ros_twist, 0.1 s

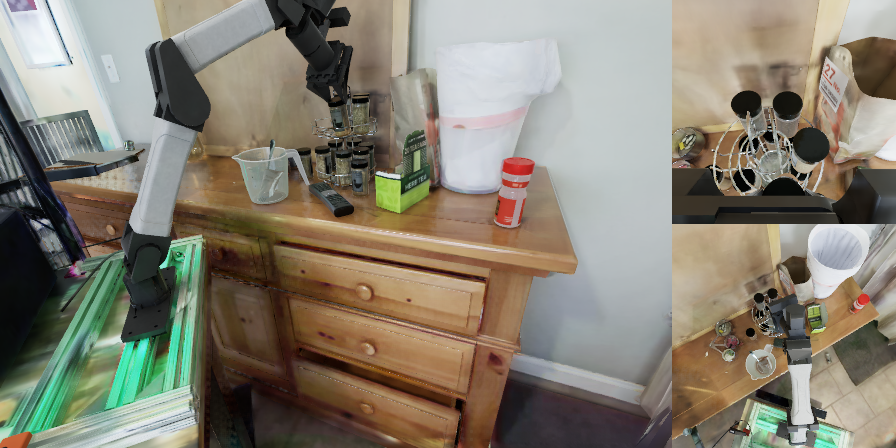R 471 218 236, 60 50 -62, 64 -77 0, 41. Camera 207 -587 340, 25 85 -47, 95 -32 -7

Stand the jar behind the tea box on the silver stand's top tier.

twist: {linear: {x: 0.000, y: 0.000, z: 0.000}, angular: {x: -0.02, y: 0.00, z: 0.00}}
gripper: {position: 0.040}
